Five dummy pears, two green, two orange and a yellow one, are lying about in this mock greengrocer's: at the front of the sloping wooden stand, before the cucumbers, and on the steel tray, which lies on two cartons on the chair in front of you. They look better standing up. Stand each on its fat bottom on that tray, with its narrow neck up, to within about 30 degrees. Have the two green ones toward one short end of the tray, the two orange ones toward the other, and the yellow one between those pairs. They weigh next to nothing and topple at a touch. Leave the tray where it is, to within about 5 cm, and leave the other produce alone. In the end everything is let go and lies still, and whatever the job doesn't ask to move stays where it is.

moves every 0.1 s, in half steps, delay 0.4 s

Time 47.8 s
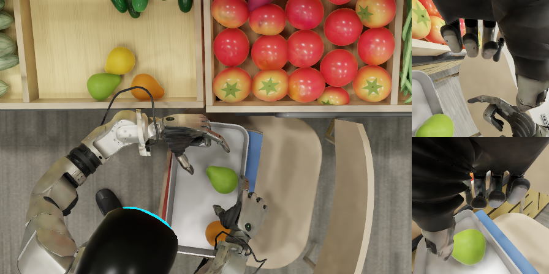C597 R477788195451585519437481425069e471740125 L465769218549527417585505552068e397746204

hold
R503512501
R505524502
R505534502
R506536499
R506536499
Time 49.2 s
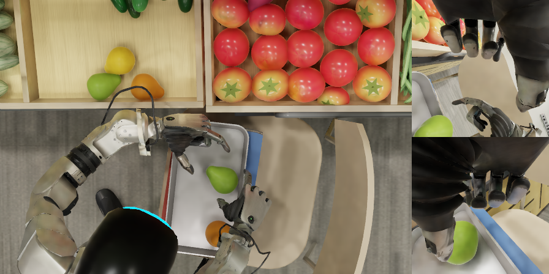C597 R478798197452586519437481425069e473743129 L465769218549527417585505552068e397746204

R482530503
R485524500
R488512498499500503495
R495506498499500503495
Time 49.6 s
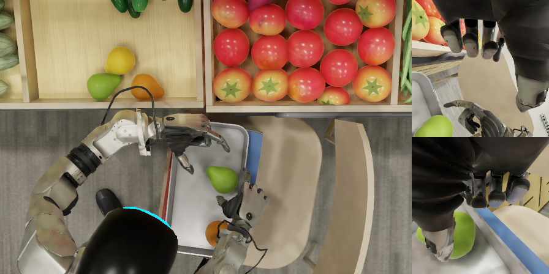C597 R478802197453586519436482425069e473745131 L465769218549527417585505552068e397746204

R496502500499500503493
R497502499499500503493
R497502499498500501493
R497502499500500500493
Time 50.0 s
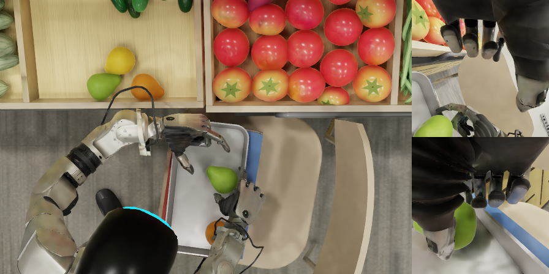C597 R476806198453586519436482425065e472746133 L465769218549527417585505552068e397746204

R499502498500500500493
R499502498500500500493
R500502500500500500493
R500502500500500500495
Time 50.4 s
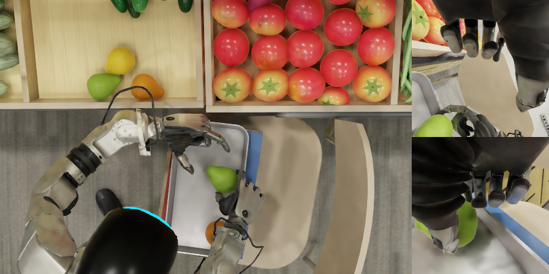C597 R475806198452586519436481425054e472746133 L465769218549527417585505552068e397746204

R499502498498500501495
R499488498499500503507 L500502500
R500476500499500507500 L500506500
R502466504501500508500 L500508500
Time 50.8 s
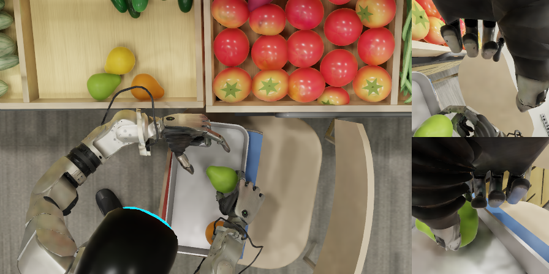C597 R475806198452586519437482425051e472746133 L465769218549527417585505552068e397746204

R503462507501500508500 L499508498
R503464507501500506500 L499506498
R504464509500498515500 L499506498
R507464510498498527500 L500508496
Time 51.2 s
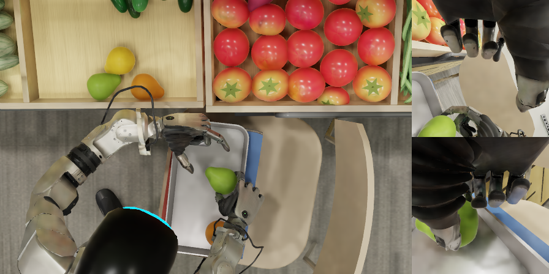C597 R475804197449584518437479425051e472745132 L465769219550527418585505553068e397746204

R507464512499498533500 L500508496
R506464515500498535500 L500508496
R505472511501500528500 L501506497
R505474511500500526500 L500506496
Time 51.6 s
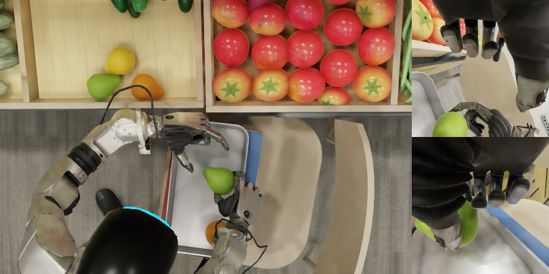C597 R474798198442580516440472425051e473745131 L465770219550527418585505553068e398746204

R505474511499500524500 L500506496
R507474512499500524500 L500506496
R508480508501500517500 L500504496
R507482506500500515500 L500504496
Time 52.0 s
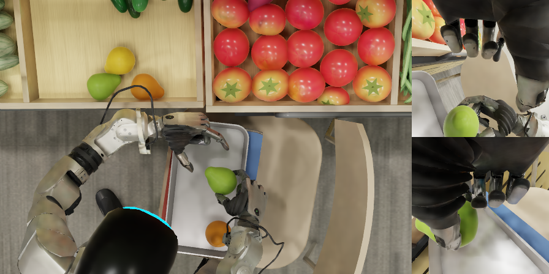C597 R475794199428568513448459425051e477745132 L465771219550527418585505553068e398746204

R507482506500500515500 L502504495
R508482508501500517500 L500504496
R508484508501502517500 L501504497
R508486508502502514500 L501504497
